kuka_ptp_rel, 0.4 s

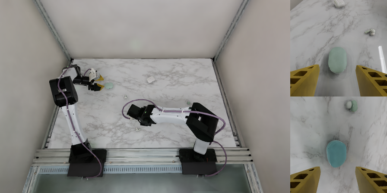R joints 65 101 63 -40 28 -21, 226 -29 64, 50 -5 -86, 85 -14 50, 55. L joints 16 141 108 -63 60 97, 471 275 57, 17 -86 -49, -98 -19 -1, 57. Camera -167 -6 951, 51 -1 -86, -1 -100 1

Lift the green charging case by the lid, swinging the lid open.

R: GRIP(56.3)
L: PTP_REL {A1 -0.14, A2 -0.13, A3 -0.63, A4 1.26, A5 0.19, A6 -0.46}
L: GRIP(56.4)
